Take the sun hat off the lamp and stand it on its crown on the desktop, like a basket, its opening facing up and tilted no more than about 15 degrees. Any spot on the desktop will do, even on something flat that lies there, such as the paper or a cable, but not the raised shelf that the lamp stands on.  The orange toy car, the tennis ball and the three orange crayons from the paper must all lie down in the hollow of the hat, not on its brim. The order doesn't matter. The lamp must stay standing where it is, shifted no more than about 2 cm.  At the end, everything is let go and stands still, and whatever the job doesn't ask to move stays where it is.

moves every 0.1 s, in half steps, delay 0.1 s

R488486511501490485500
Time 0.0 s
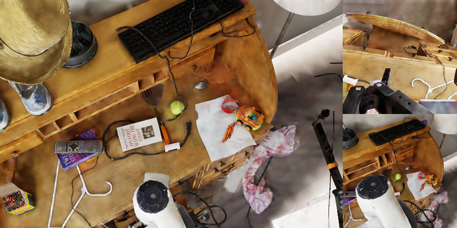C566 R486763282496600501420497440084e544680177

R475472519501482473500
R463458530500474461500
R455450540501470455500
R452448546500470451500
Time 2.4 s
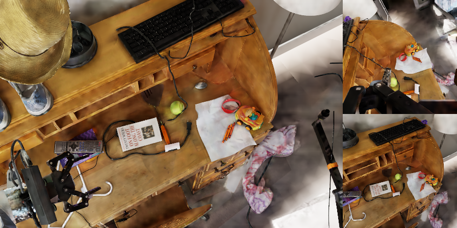C566 R449722310579532552538541417084e494688215

R450440534499474453500
R452440534499474453500
R452440534501472455500
R450440536501470455500
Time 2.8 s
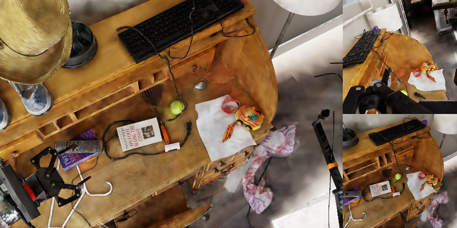C566 R442714315576513563558530424084e490690215

R450442536501470453500
R450444536501468453500
R452444536501468453500
R454444536500468451500
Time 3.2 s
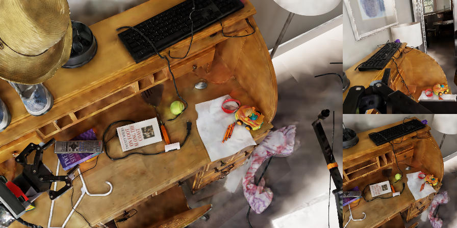C566 R434707321567496574574516434084e490690215

R458442535500468451500
R460438532500468451500
R461436530500468451500
R463436528502466451500
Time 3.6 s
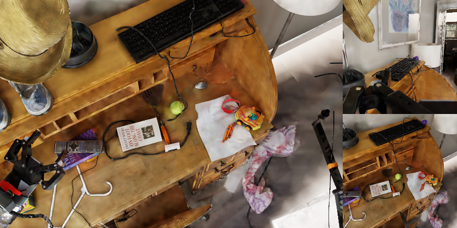C566 R425700327552482583585497447084e492689214

R465438527502466451500
R467440527500468451500
R467442529500468451500
R467442529500468451500
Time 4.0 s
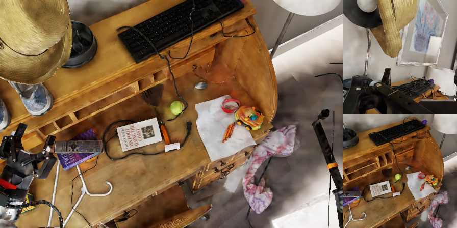C566 R418692332532470590589477461084e497686213

R465444527500468451500
R464446525500468451500
R464446525502470451500
R478460514501478465500
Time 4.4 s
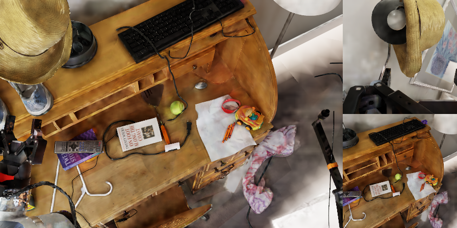C566 R410685337509465593587457476084e501684212

R493476505502488477500
R500488498500494488500
R501494494500496492500
R501494494501498494500
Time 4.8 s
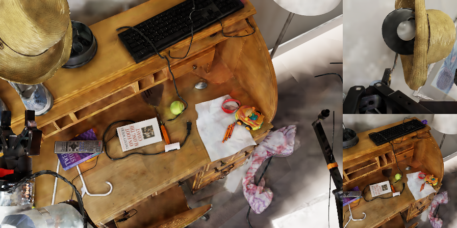C566 R409683338502465593584451479084e504683211

R503492493
R505492495
R505492497
R504496499
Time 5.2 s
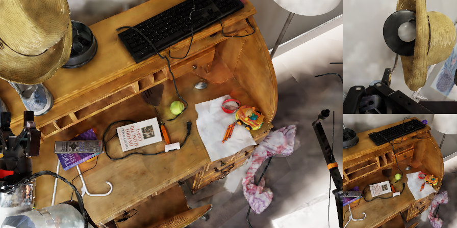C566 R409682337501464593583449480084e504683211

R504498501
hold
hold
hold
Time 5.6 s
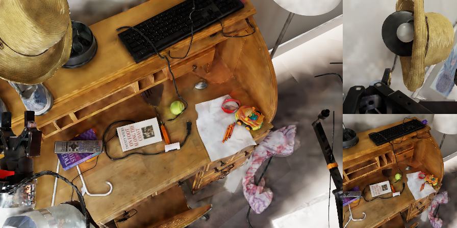C566 R410682337501464593583448480084e505682210

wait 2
R502488528
R505474556500502500500
R506470562
R501464575
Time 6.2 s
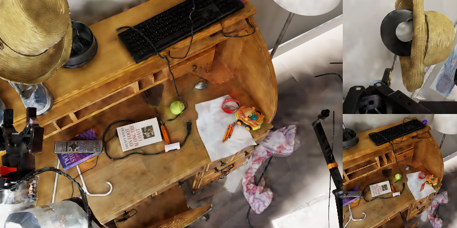C566 R412679341501464593583448480084e505683211

R491468579502504500500
R485472576
R479482561
R478486553
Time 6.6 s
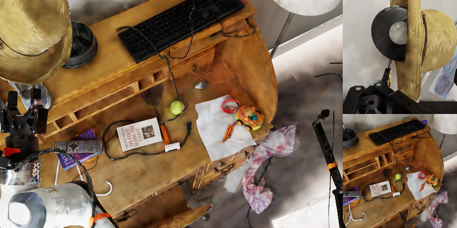C566 R414675351502464593582448478084e503684215

R479486547
R480486545
R484486542
R485488538
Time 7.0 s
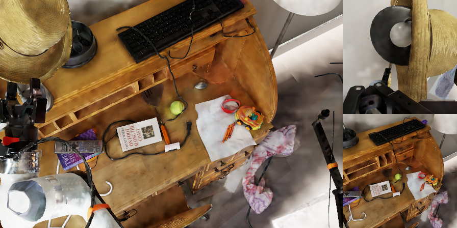C566 R413673355502464593582448478084e501686218

R485490536
R484490534
R484492532
R486492531
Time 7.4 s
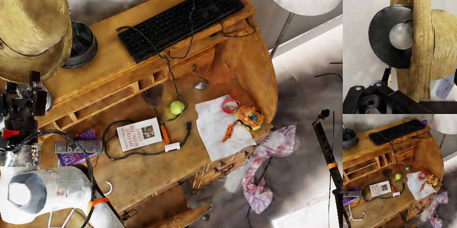C566 R413672359502464593582448478084e500687220

R485496525
R485498519
R485498515
R486500513
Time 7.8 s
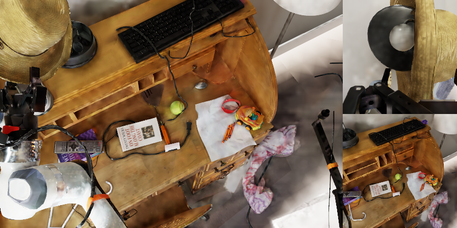C566 R413671360502464593582448478084e499688221

R486500513
R488500513
R490500510
R491502508
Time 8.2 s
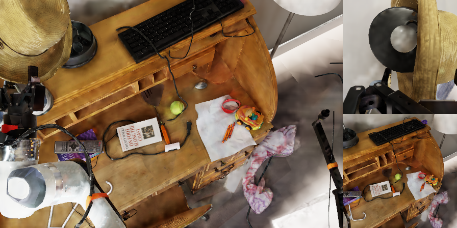C566 R412671361502463593582448478084e498689222

R495502505
hold
hold
R504500497
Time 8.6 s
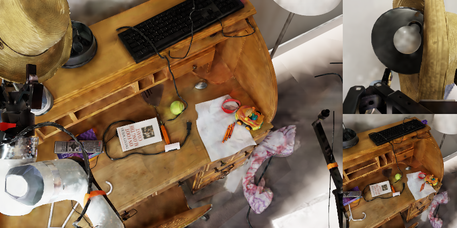C566 R411671362502463593582448478084e497690223

R504500497
R504502497
R501502496
R501500496
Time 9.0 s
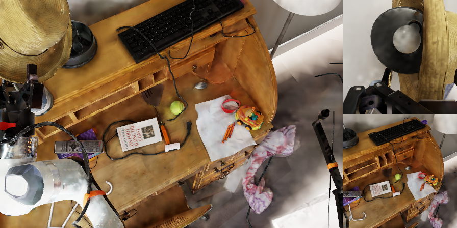C566 R411671362502464593583448478084e497690223

R501500496
R501500496
R501500496
R504500497
R504500497
R504500497
R504500497500500500460
R504500497500500500460
R504500497500500500460
R504502497500500500460
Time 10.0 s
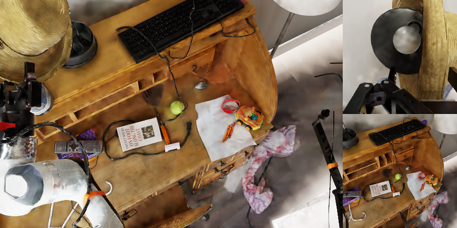C566 R411671362502464593583448478062e497690223

R502502498500500500460
R502502500500500500460
R502502500500500500460
R500500500500500500468
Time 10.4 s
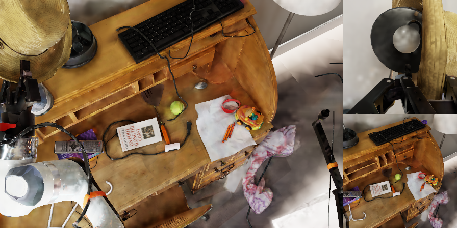C566 R411671362502464593582448478023e497690223

R500500500500500500477
R500500500500500502478
R500500500500500502478
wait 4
R502498500
R502498500
R502498502
R502500502
R532474498
R562450494
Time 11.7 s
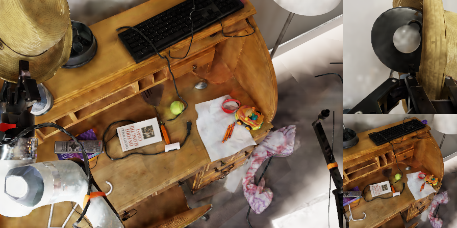C566 R412671362503464593583448478022e499689222

R583440488
R592438482501498504490
R567460481
R553498469502498512490
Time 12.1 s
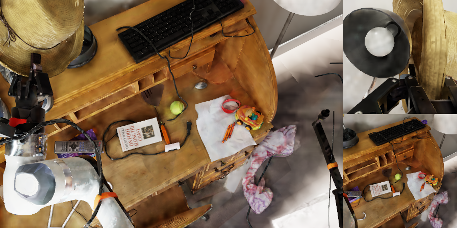C566 R425662361505463593584451475022e504685218

R543532459506498519490
R533562451509500527490
R525574442514502530490
R514572436516502529490
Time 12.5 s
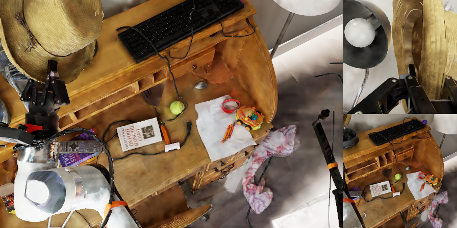C566 R432669356512463592589463474022e507683214

R511570435516502529490
R511566435518502531490
R514562438516502531490
R517564440514504532490
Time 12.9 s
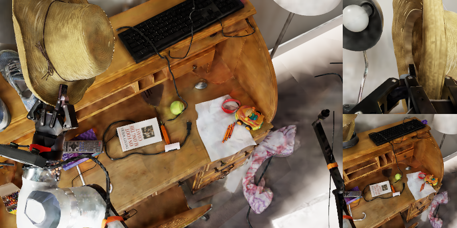C566 R434682348520459589593480469022e507682212

R517566442515504534490
R515566444515504534490
R512570447515504534490
R509574451515504534490
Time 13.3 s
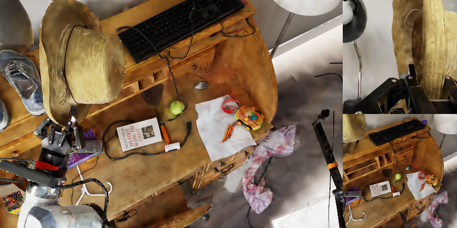C566 R438693340530459586594498466022e505683211

R505572454517504533490
R502574457517504533490
R500576459517504535490
R499572464515504534490
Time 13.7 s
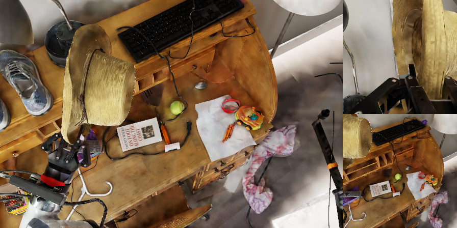C566 R441706333540460583592517464022e501684212

R497574464515504536490
R497576466517504535490
R496570468517504533490
R494574471517506535490
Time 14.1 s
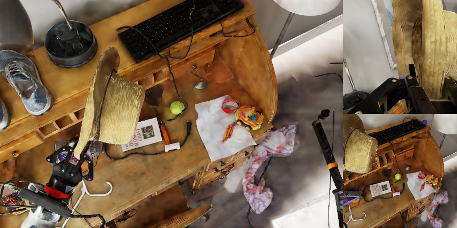C566 R444718327548463579586535463022e496687214

R495578473516506538490
R491572477515506534490
R488576480515506536490
R486580480516506538490
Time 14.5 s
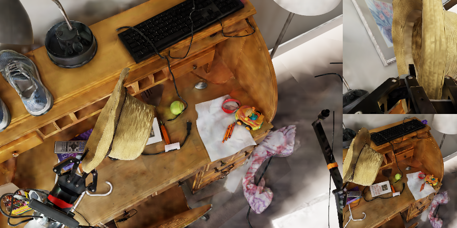C566 R446730322556468576578551464022e491690216

R485572485515506536490
R483576485515508536490
R483582487516508538490
R484574489515508536490
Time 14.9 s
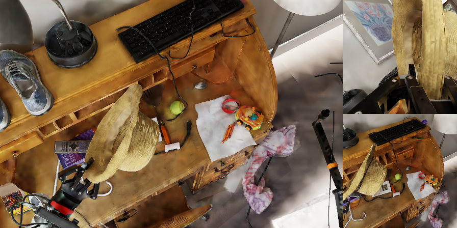C566 R447742319564474573566567466022e486694218

R482580491515508536490
R482584491516508538490
R482576493515508534490
R480580494515508536490
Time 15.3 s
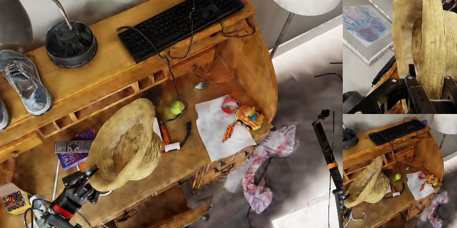C566 R447755317569482570552579469022e482698221

R480586494514508538490
R479578496513508534490
R477584498511508536490
R478592500512506540490
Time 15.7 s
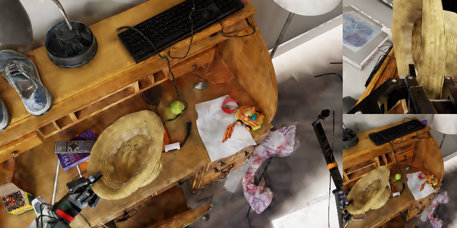C566 R447766314574489566537589473022e478702223

R478586502511506536490
R480590504512506538490
R480596504512506540490
R482588503509506537490
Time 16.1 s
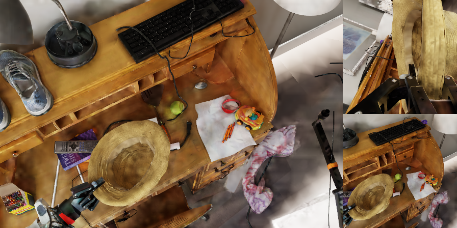C566 R446778312577499564520596478022e476706225

R483592505509506537490
R483596507509506537490
R483598507509506535490
R484572509505504526490
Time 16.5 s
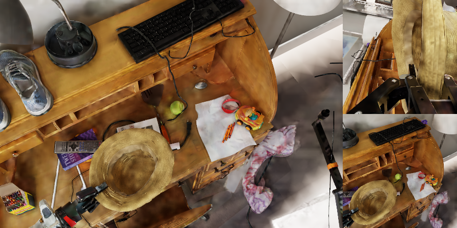C566 R446791312578508562503599484022e474709227

R484566509504504522490
R484560509502502520490
R484558509502502520490
R484554509501502516490
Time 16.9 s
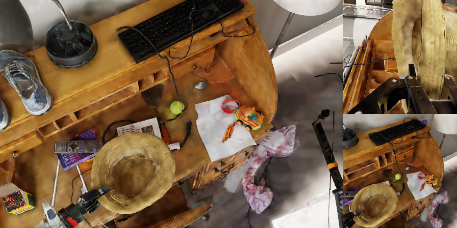C566 R446799312577513562494599486022e473711228

R485548509501502514490
R485542509500502512490
R485538509500502512490
R485536509500502512490
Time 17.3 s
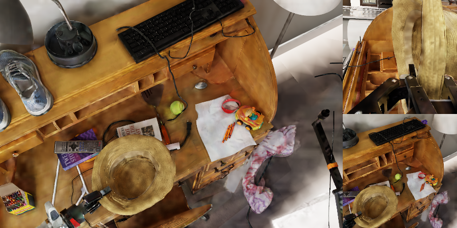C566 R446804311577515562490599488022e472712229

R485534509498502511490
R485534509498502511490
R485530509498502509490
R485524509497502507490
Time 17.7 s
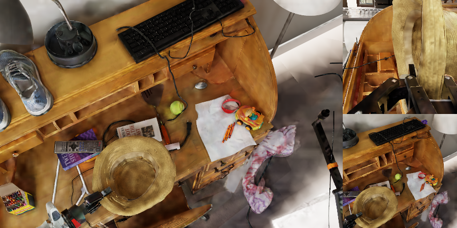C566 R446806312577517562487598489022e472713230

R485518509497502507490
R484516509497502507490
R484516509
R485516509
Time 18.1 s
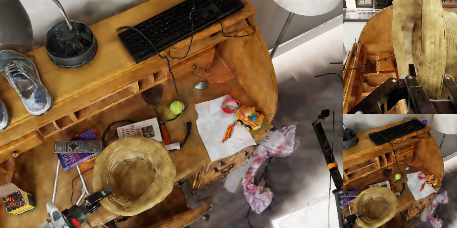C566 R445807312577518561485598489022e472714230

R489514508
R493510505
R495506503
R496502501
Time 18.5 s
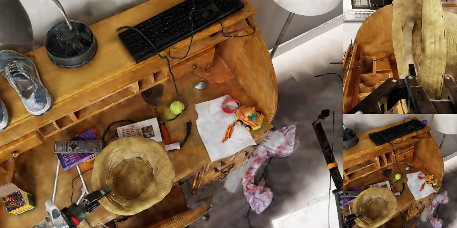C566 R444809313577521560483598488022e472715232

hold
R500496500
R500494500
R502494500
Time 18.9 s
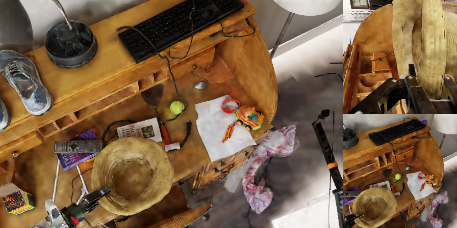C566 R444809313577521560483598488022e472716232

R502494500
R502494500
R502494500
R502494500
R502494500
R500514500499498496490
R500530502
R500542502497498495490
R498538502
R495538505
R491534508
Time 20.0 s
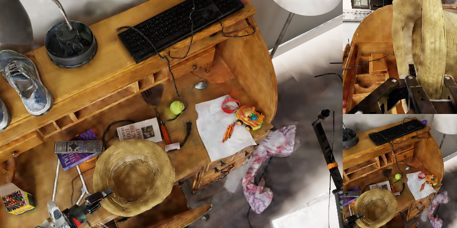C566 R445814312577520560485598486022e471718233

R490532510
R490530510500498498490
R490530510
R490530510
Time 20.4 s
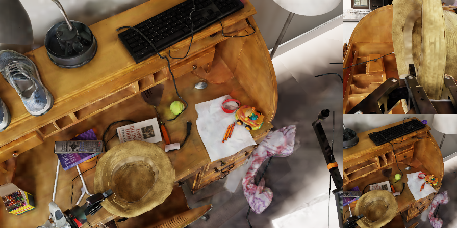C566 R445817312578520560486598485022e470720233

R490530510
R490524510
R490518512
R490512512
